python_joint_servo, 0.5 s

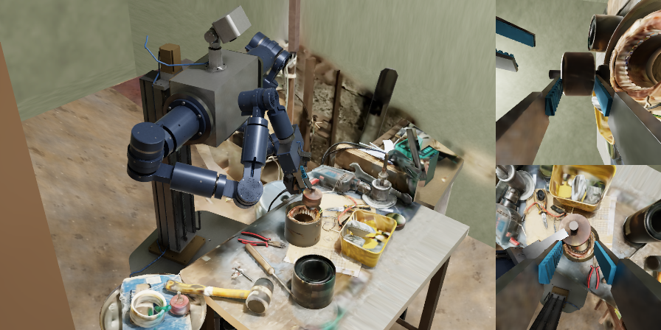R joints 165 -113 35 96 51 -127 -103, 427 -75 239, 33 14 -94, 27 -96 -5, 40. L joints -64 -102 155 -109 56 22 62, 438 -35 166, 73 -68 -7, -8 1 -100, 37. Torso joints 516. Base. Head 5 58. Camera 950 -1453 1295, -38 73 -56, 89 46 0
right.servo_j([2.882, -1.965, 0.614, 1.673, 0.887, -2.212, -1.794])
right.gripper.move(0.040)
left.servo_j([-1.115, -1.786, 2.712, -1.911, 0.980, 0.391, 1.084])
left.gripper.move(0.037)
torso.move(0.516)
base.move(0.000, 0.000, 0.000)
head.move(0.085, 1.011)

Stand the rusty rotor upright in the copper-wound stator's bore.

left.servo_j([-1.091, -1.792, 2.688, -1.890, 1.009, 0.324, 1.087])
left.gripper.move(0.000)
head.move(0.083, 1.009)
